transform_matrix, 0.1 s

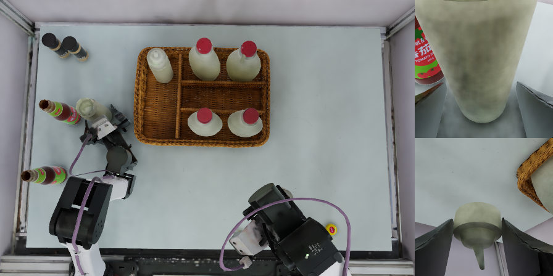R 236 -171 227, 11 5 -99, 75 65 12, 55. L 473 333 26, 83 56 -5, 56 -83 -2, 82. Camera 302 1 1008, 11 0 -99, 1 -100 0
right matrix: -0.653 0.750 0.107 0.236 0.757 0.651 0.053 -0.171 -0.030 0.116 -0.993 0.227; gripper: 0.055
left matrix: 0.056 0.558 0.828 0.473 0.012 -0.830 0.558 0.333 0.998 -0.021 -0.053 0.026; gripper: 0.082

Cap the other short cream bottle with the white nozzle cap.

right matrix: -0.652 0.750 0.110 0.236 0.757 0.651 0.054 -0.171 -0.031 0.118 -0.993 0.227; gripper: 0.042
left gripper: 0.043
